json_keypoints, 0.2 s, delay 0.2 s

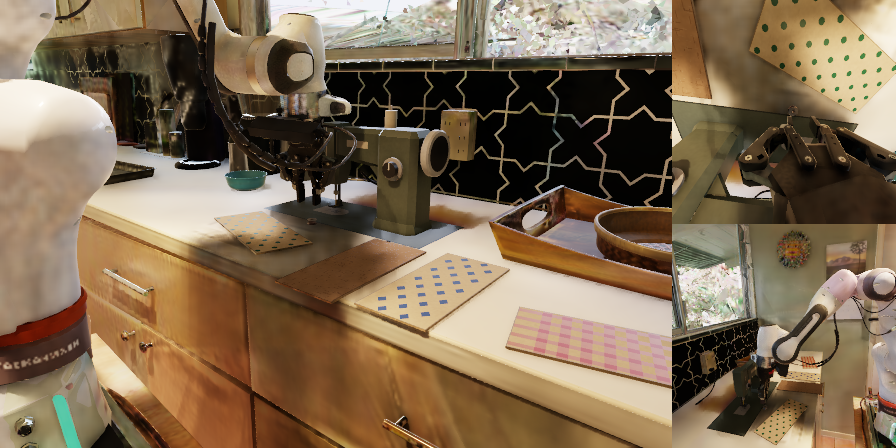R 541 182 54, 10 5 -99, -26 97 3, 37. Camera -74 -563 293, 65 70 -29, 73 -68 0
{"arm": {"points": [528.2, 175.9, 173.6, 547.8, 154.9, 53.7, 533.3, 209.7, 55.1]}}

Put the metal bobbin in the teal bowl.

{"arm": {"points": [530.4, 175.0, 173.0, 547.8, 150.4, 53.5, 534.3, 205.3, 53.6]}}
